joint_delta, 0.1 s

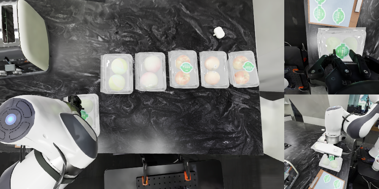R joints 26 14 11 -120 -5 133 129, 463 342 101, -1 -1 -100, 100 -1 -1, 48. Camera 461 173 700, 12 -11 -99, -6 -99 11

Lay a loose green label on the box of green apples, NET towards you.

R502510501503497506495460
